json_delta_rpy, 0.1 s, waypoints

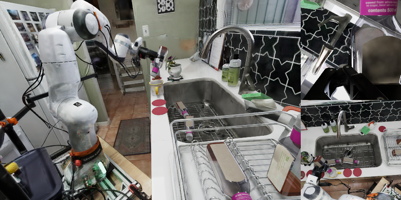R 632 46 474, 42 -82 -38, 66 56 -49, 59. Camera -119 -617 675, 60 67 -44, 70 -71 -13

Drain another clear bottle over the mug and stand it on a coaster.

{"arm": {"position": {"x": 23.1, "y": 44.0, "z": -9.5}, "rotation": {"roll": -16.8, "pitch": 19.0, "yaw": 14.9}, "grip": 0.24}}
